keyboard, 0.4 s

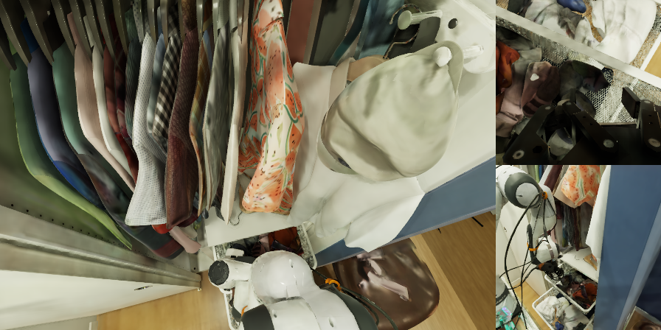R -18 1090 53, 20 98 2, -79 17 -60, 62. Camera 1036, 0 88 48, 100 -1 0

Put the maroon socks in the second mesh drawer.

> a2 f46 w3
